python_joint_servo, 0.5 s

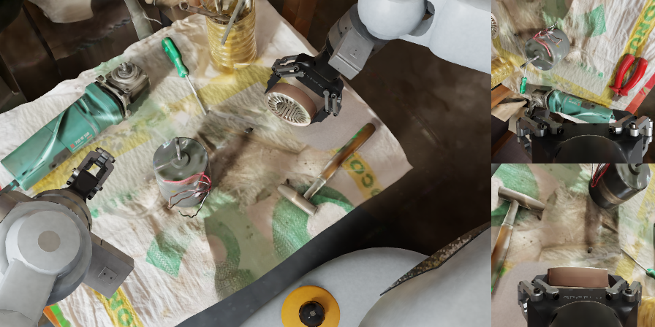R joints -33 38 -14 99 -20 -2 -66, 486 -181 49, 24 37 -90, 84 38 38, 91. L joints -10 -15 54 -124 37 -12 51, 485 197 201, 56 -24 -79, -18 90 -40, 101. Camera 61 227 962, 37 -27 -89, -60 -80 0
right.servo_j([-0.584, 0.664, -0.236, 1.724, -0.342, -0.032, -1.146])
right.gripper.move(0.091)
left.servo_j([-0.181, -0.264, 0.949, -2.172, 0.651, -0.203, 0.886])
left.gripper.move(0.101)

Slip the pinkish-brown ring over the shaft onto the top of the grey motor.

right.servo_j([-0.551, 0.614, -0.292, 1.971, -0.610, -0.029, -1.101])
right.gripper.move(0.050)
left.gripper.move(0.102)
